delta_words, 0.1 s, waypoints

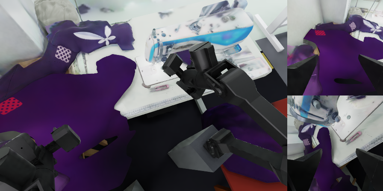R 107 561 297, -47 76 45, 70 64 -33, 72. L -280 478 56, -47 63 62, 80 0 61, 86. Camera 755, 0 93 37, 100 0 0

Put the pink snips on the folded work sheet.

R down 36 away 5 tipnear 13 cw 15 tipleft 8 close 9 L right 0
